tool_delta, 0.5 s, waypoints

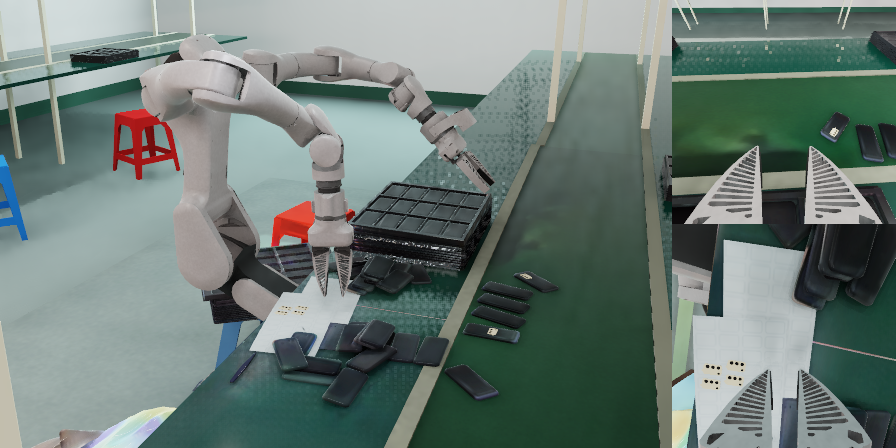R -5 743 1587, 4 100 -7, 99 -5 -12, 34. L 417 605 1983, 65 70 -28, -39 0 -92, 60. Camera 799, 0 34 94, 100 0 0

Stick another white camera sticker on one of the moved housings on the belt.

R507451513506506520499 L500500500500500500501
